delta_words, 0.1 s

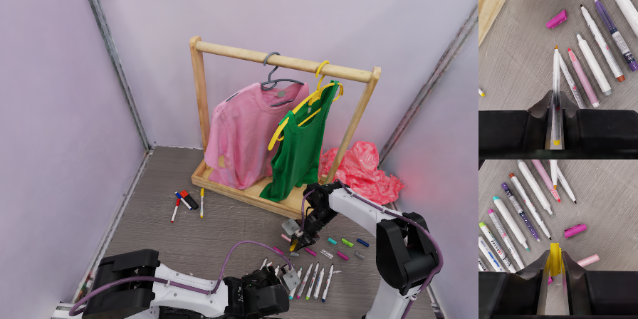R 196 787 339, -60 72 -35, -50 1 87, 13. L 71 796 254, 39 61 69, 47 50 -72, 9. Camera 864, 1 73 69, 100 -1 0

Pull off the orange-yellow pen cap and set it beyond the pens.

R left 11 down 7 away 17 tipnear 2 cw 14 tipleft 2 close 13 L left 8 down 5 away 5 tipnear 5 ccw 6 tipright 6 close 9
